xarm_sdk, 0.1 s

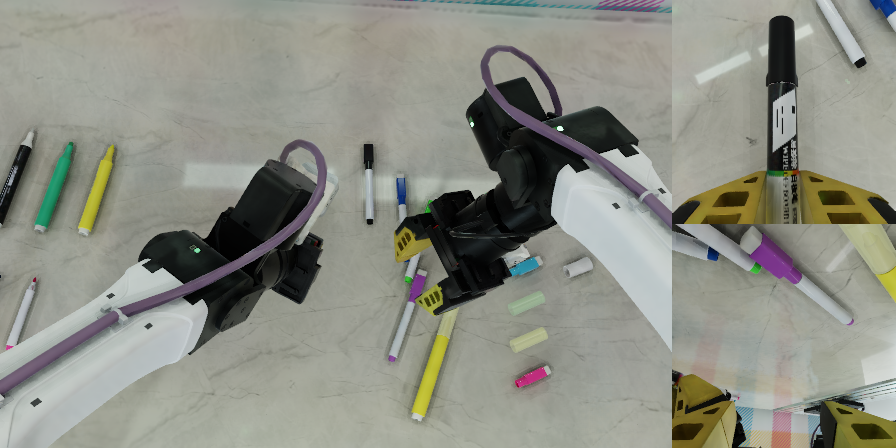R 340 -75 97, -22 54 -81, -90 -44 -4, 42. L 386 58 57, 47 -20 -86, -43 -90 -2, 15. Camera 149 3 755, 35 1 -94, 4 -100 0
right.set_servo_cartesian([339.8, -75.3, 96.7, -177.1, 35.5, -62.3])
right.set_gripper_position(385)
left.set_servo_cartesian([386.3, 58.4, 57.2, -178.5, -30.7, -26.2])
left.set_gripper_position(134)

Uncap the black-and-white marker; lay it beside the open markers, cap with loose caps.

right.set_servo_cartesian([347.6, -46.0, 100.1, -180.2, 40.7, -65.2])
right.set_gripper_position(390)
left.set_servo_cartesian([370.5, 63.5, 93.6, -179.8, -36.1, -42.1])
left.set_gripper_position(0)
